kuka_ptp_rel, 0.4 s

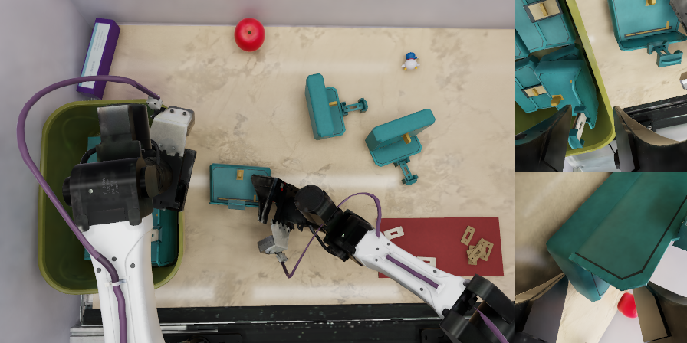R joints 49 130 80 11 -18 -102, 371 154 39, 25 76 -60, 22 56 80, 70. L joints 6 109 117 -89 7 18, 347 333 234, 18 -10 -98, -23 -97 6, 40. Camera 307 199 870, 12 -4 -99, -1 -100 4

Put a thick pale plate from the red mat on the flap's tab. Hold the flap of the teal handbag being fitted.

R: PTP_REL {A1 -0.03, A2 -4.88, A3 6.30, A4 -15.56, A5 1.42, A6 -0.66}
R: GRIP(66.9)
L: PTP_REL {A1 -6.52, A2 0.47, A3 -0.86, A4 -0.27, A5 -1.76, A6 6.13}
L: GRIP(40.4)
